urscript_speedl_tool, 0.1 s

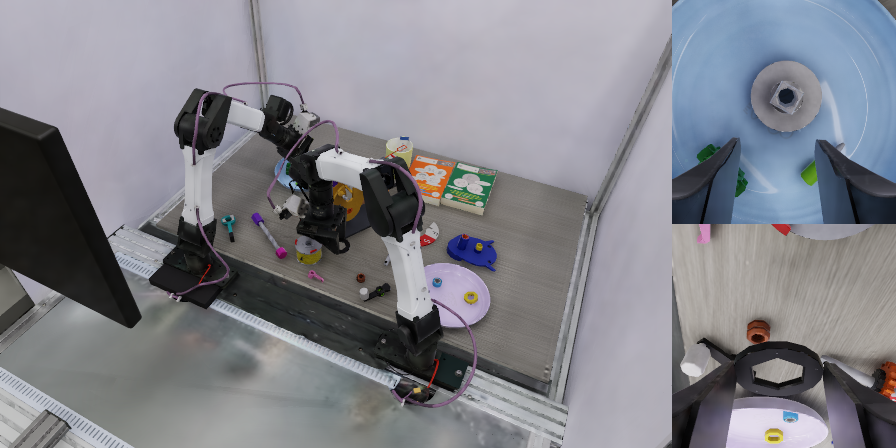R 0 905 889, 1 100 -2, 26 1 96, 50. L -109 934 1275, 57 71 41, 59 0 -81, 40. Camera 1006, 0 69 73, 100 0 0

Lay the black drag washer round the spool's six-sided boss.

speedl(in_tool([0.125, 0.042, 0.019, -0.02, 0.03, -0.32]), a=5) # right
rq_move(234) # right
speedl(in_tool([0.000, 0.000, 0.000, 0.00, 0.00, 0.00]), a=5) # left
rq_move(142) # left
